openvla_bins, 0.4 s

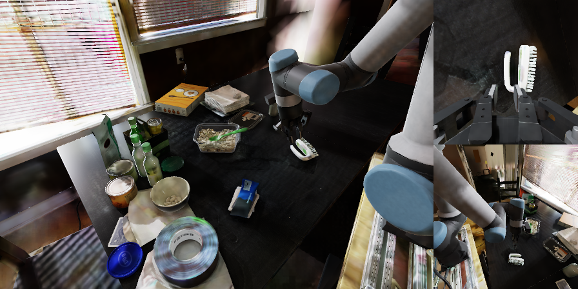R 276 -29 754, 34 69 63, 90 -44 0, 24. Camera 542, -4 -80 -60

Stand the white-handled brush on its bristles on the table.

137 143 155 128 129 129 73
